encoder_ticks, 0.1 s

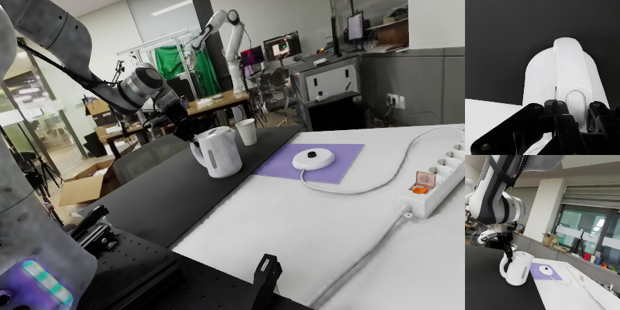R joints 63 55 -36 -93 9 129 112, 578 275 139, 5 -42 -91, 99 14 0, 19. Camera 15 -420 379, 67 65 -35, 59 -76 -28
2763,2674,1642,987,2155,3519,3319,19

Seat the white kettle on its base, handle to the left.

2764,2670,1640,984,2153,3518,3319,0
